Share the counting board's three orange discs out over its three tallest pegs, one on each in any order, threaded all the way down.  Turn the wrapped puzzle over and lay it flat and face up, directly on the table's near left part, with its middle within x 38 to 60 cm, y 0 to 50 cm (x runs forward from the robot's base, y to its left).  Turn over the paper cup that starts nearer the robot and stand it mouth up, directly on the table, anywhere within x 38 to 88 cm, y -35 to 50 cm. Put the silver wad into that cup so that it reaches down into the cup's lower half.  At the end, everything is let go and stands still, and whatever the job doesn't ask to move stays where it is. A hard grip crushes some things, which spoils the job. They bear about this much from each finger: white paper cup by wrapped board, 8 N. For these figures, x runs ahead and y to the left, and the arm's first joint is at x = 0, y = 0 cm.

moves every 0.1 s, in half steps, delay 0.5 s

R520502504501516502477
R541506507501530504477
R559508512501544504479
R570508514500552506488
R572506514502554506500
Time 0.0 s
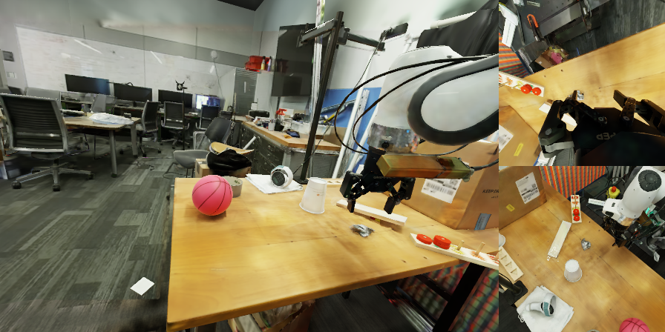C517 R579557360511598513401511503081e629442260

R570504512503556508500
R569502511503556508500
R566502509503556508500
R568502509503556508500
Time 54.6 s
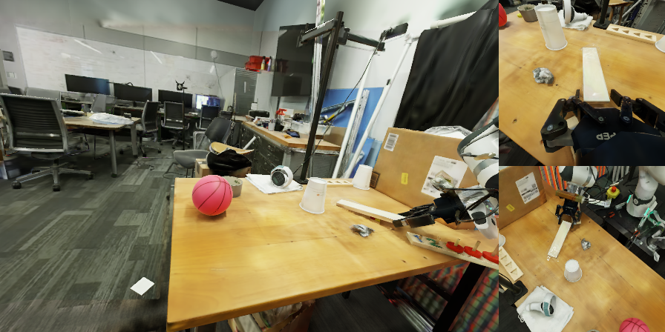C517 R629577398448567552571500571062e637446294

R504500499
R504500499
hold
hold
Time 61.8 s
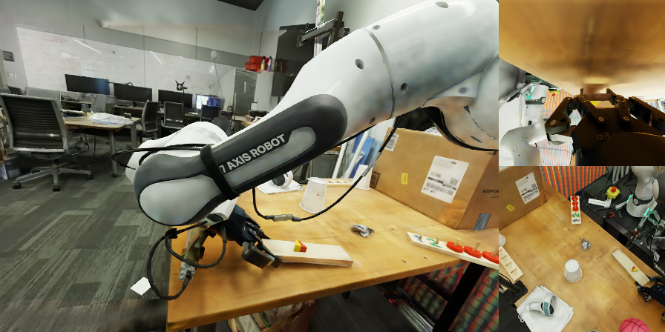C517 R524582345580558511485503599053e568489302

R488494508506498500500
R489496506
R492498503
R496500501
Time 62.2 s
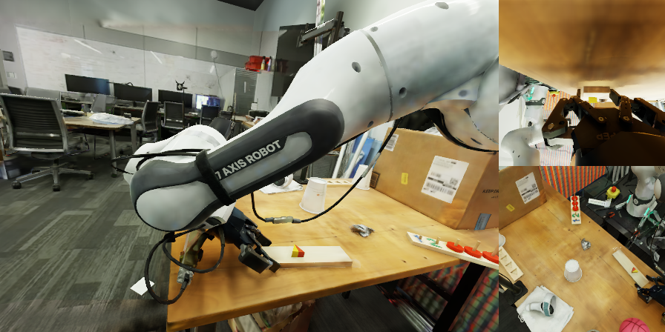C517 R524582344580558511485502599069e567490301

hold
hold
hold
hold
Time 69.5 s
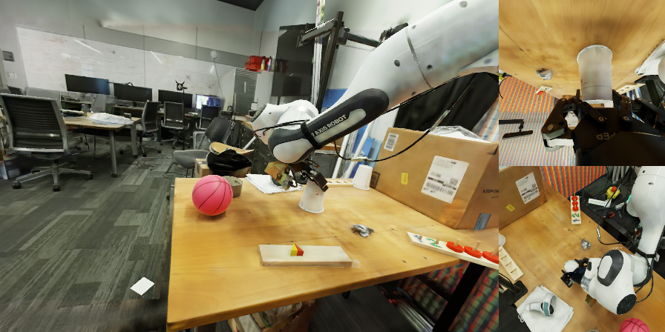C517 R570563417573564522469502595068e591474316

R501494496
R501496497
R500506500
R500512500
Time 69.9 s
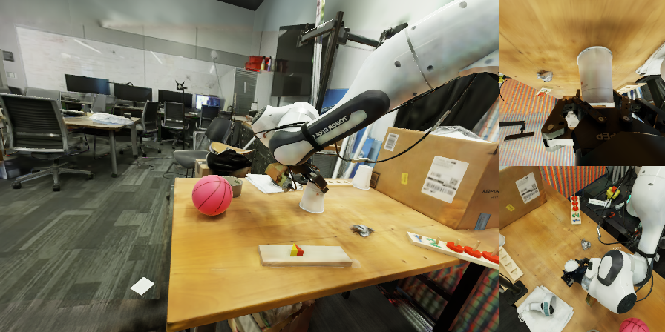C517 R570564416573564523470500596068e591474316

R501516502
R499518503
R499518504
R497518505
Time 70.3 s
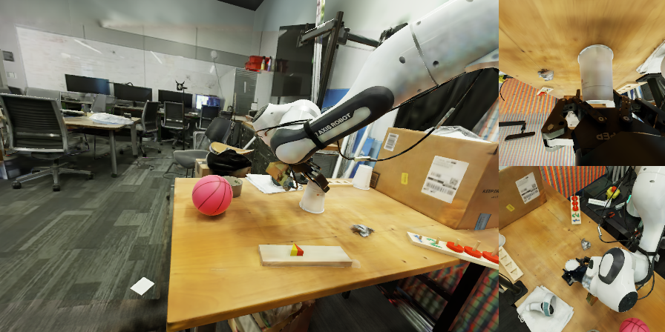C517 R571563416573564523470500595068e592472315

R498520507
R498520507
R498518507
R497514509
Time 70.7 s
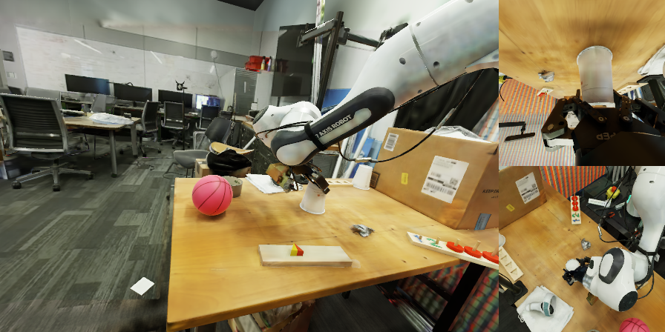C517 R571565415573564523470500595068e592472315

R497514509
R497514509
R497514509
R497514509
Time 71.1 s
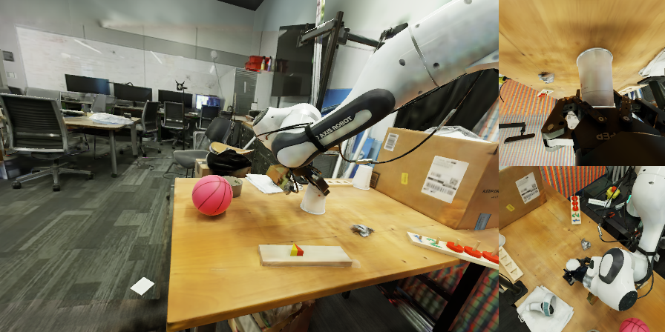C517 R571566415573565523470500595068e592472315

R496514508
R496512508
R496512508
R496510508
R496510508
R496510508
R497480503498502507500
R497450499495502516500
R497434497491502530500
R497422491486502541500
R497420486482500548500
R500428481479498551500
R502438474480496553500
R501444472480494553500
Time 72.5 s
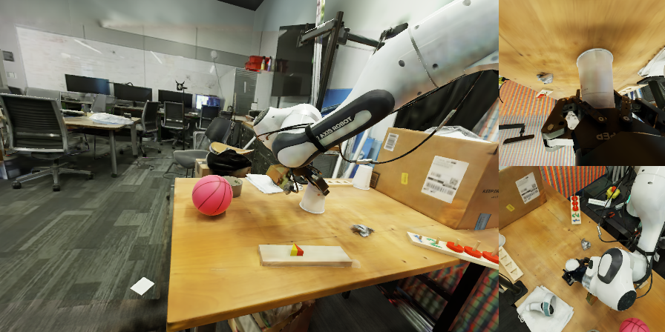C517 R571565416570567522471499596069e594471315

R497468467480494553500
R494488464481494555500
R495510466481496555500
R495524468480496553500
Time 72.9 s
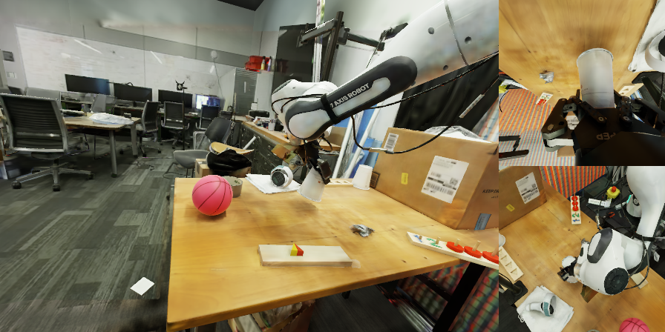C517 R570555418552584516473498596069e602464314

R497530472482496553500
R495530472482494554500
R495528472482494554500
R495524474484494554500
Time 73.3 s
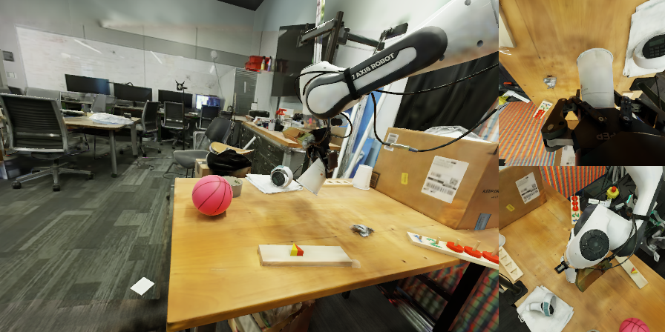C517 R569553417527596509473498596069e611459312

R494522475484496554500
R492522477486496553500
R490524478486496553500
R488526483486496553500
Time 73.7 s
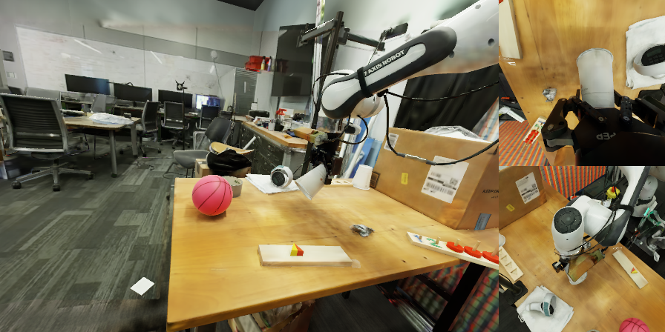C517 R569560416501600500473500596069e617457312

R487530487487496555500
R487532492487496555500
R485534492487496555500
R484532491484496554500
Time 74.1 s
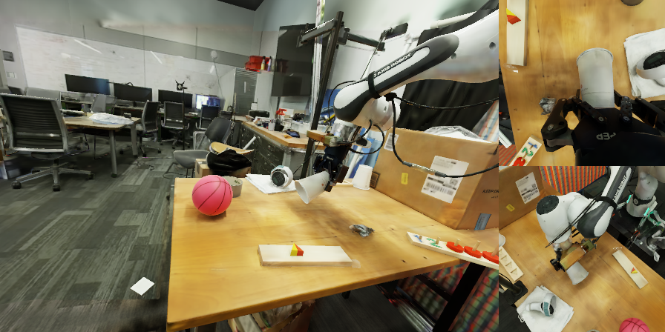C517 R569565415475596492473501596069e622458315

R482526489486496547500
R480518492487494538500
R480504496493494528500
R478496499496494520500
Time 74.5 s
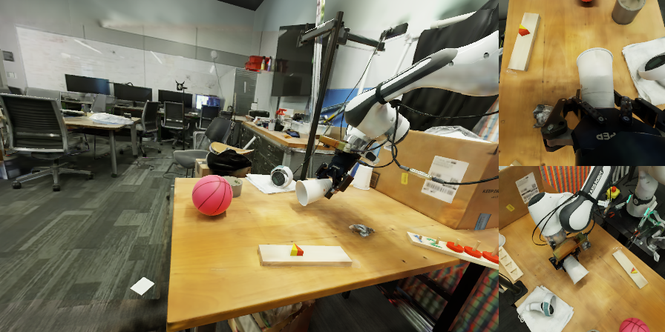C517 R569571414451586487473499596069e628461319

R478492499498494513500
R480490498499494511500
R482492498499496509500
R485494499499496509500
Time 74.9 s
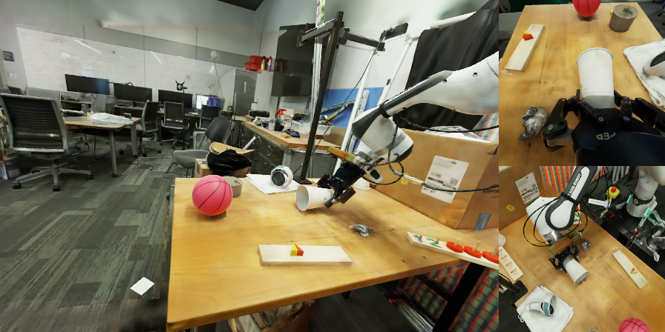C517 R570578413436575482473501596069e632465324

R487496498499496509500
R487498500499496509500
R487496500498496507500
R487496500498496507500
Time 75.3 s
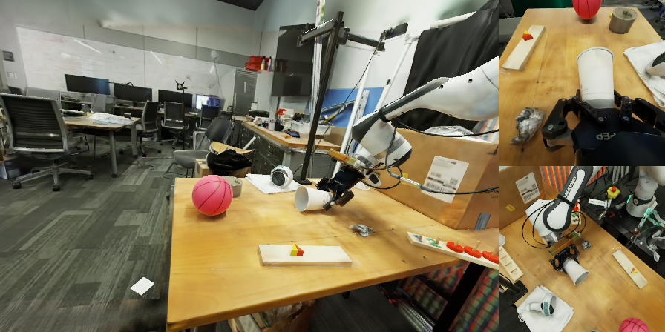C517 R569579413435573481473500596069e633467326

R487496500498496507500
R487494498498496507500
R487494498498496507500
R487494498498496507500
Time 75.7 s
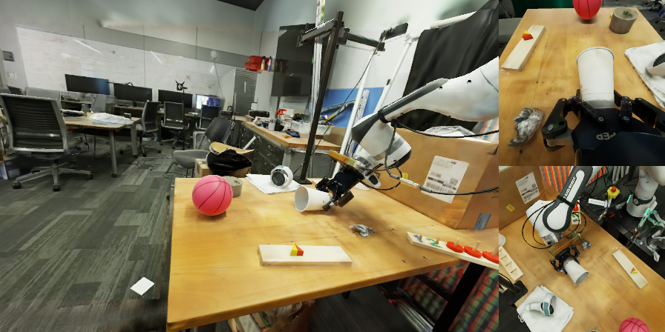C517 R569580413434573481473500596069e633467327

R489494498500496506500
R491494499
R496494499
R497494499
R500494500
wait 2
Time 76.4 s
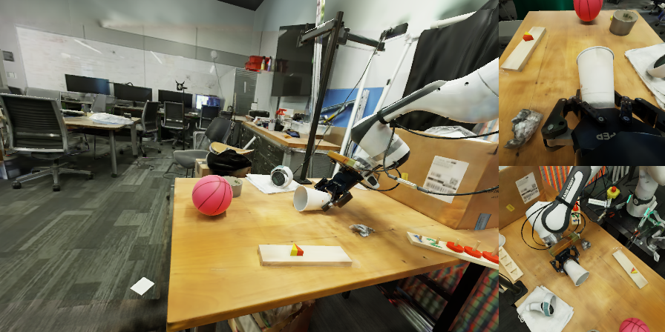C517 R567580413433571480471500596068e633468327

hold
hold
hold
hold
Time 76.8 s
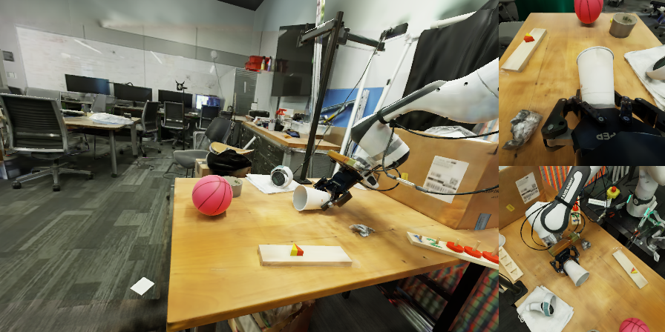C517 R567579413432571480471499596068e633468328

hold
hold
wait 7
R501502496
R501502496
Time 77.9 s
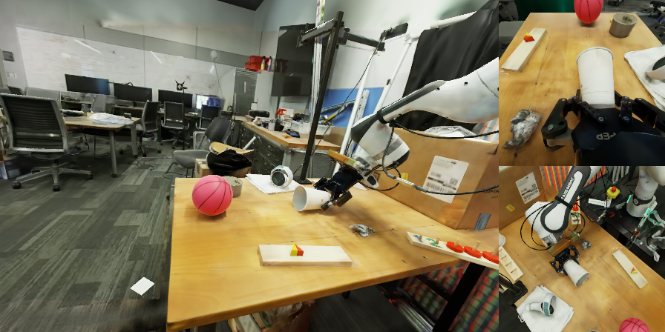C517 R567579413432571480471499596068e633468328

R501502496497502499511
R501500496498502501511
R499500498498502501509
hold
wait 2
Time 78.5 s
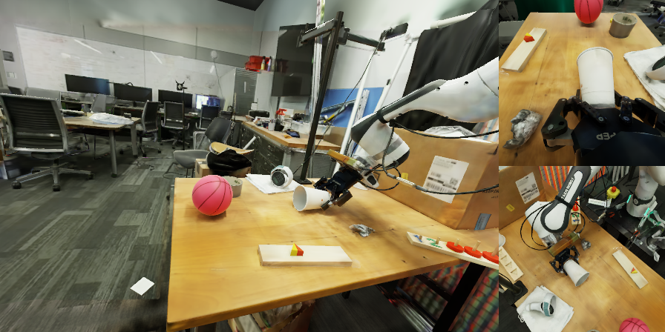C517 R567579413432571480471499596070e633468327

hold
hold
hold
hold
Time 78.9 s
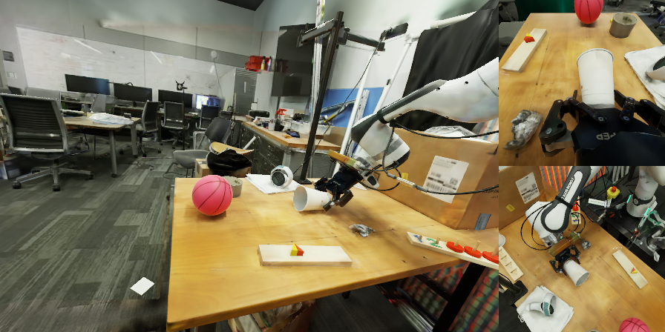C517 R567579413432571480471500596080e633468327

hold
R503496501505500484500
R505494503511500469500
R509492503514498455500
R507488502518498447500
R509488501519498445500
R513492502521500444500
R516496505521500444500
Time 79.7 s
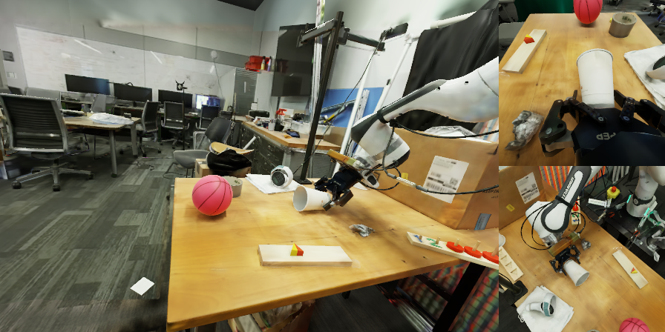C517 R568579413435573480472501596080e632467326

R517500507519500445500
R517502507520498447500
R514502510520498447500
R514502510520498447500
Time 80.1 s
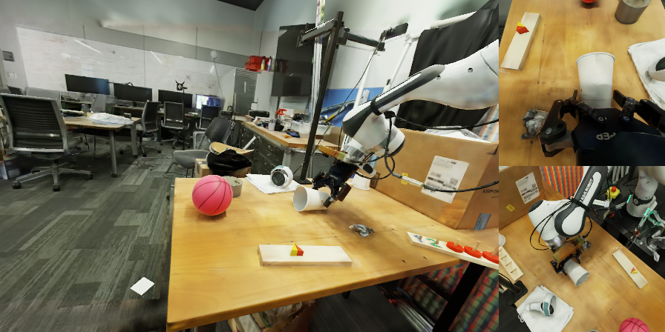C517 R568576413456588486471501596080e625463321

R511500513520498447500
R509498514521496449500
R507496515519496449500
R509494514518496447500
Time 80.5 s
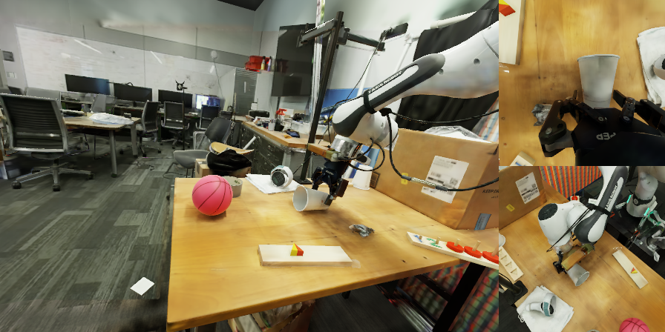C517 R570576413481598493472502596080e619460316

R507494515518496446500
R504494520518496446500
R501498523516496446500
R496504527512496460500
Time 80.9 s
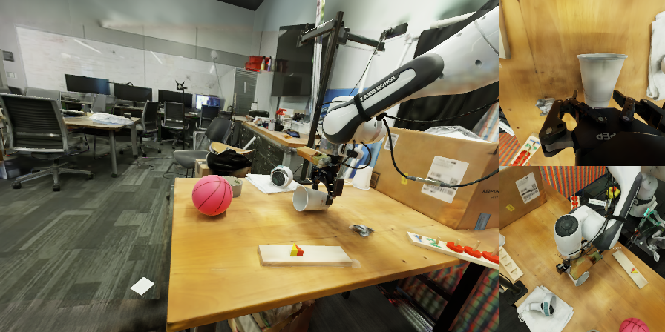C517 R572575413507600502472500596080e613459313

R493510528506496475500
R493512528504496486500
R495510529501496491500
R494510525502494493500
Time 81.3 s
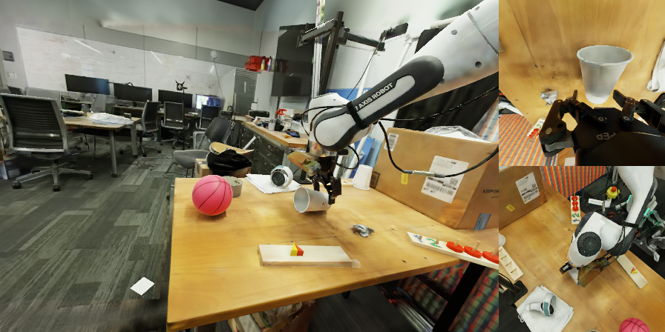C517 R574573411533594510472500596080e608460311

R491510522502494493500
R489510518501494496500
R489508512
R492504507
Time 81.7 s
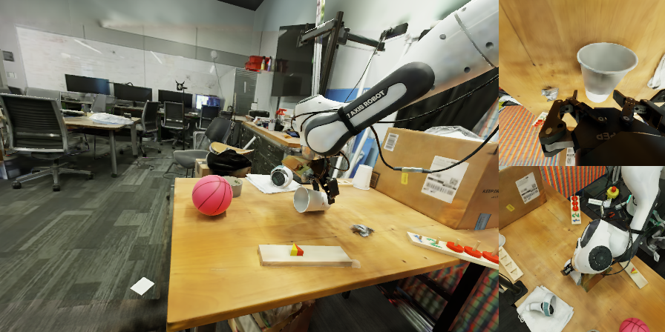C517 R574573412540591511473500596080e604461311

R497500503
hold
R501496497
R501496496
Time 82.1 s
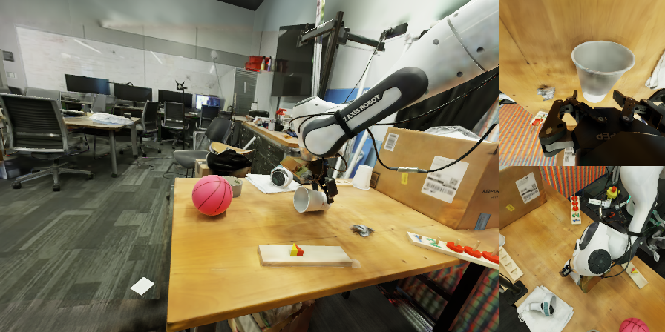C517 R574574414542590513471500596080e603463313

R503498495
R503498495
R503498495
R503498495
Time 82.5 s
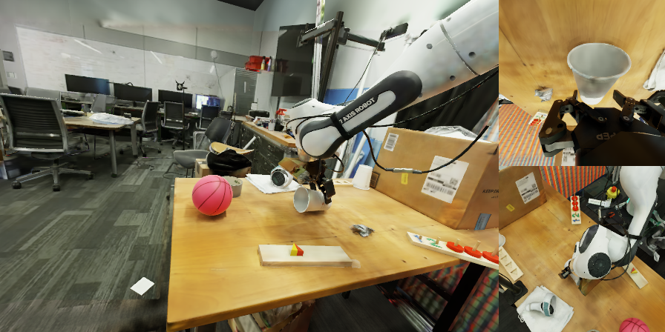C517 R573574415543590513471500596080e602464314

R503498495
R503498495
R503498495
R503498495
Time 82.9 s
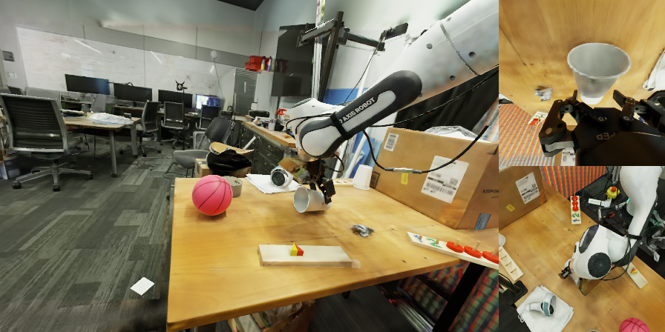C517 R573574415543590513471500596080e602464314

R503498495
R503500495
R501500496
hold
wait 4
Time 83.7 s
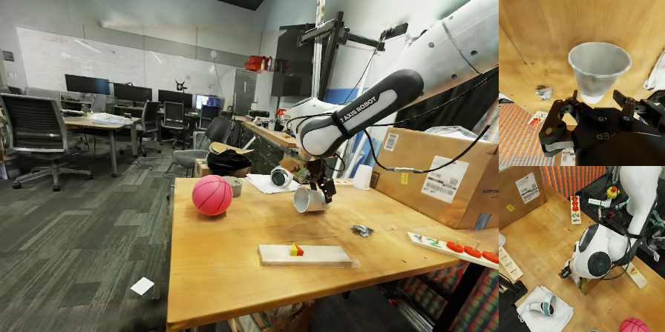C517 R573574415542590513471500596080e602464313

R501502497
R504504492500498500500
R502504493500498500489
R501502496502498499489
R500500500503498501491
hold
R499500504
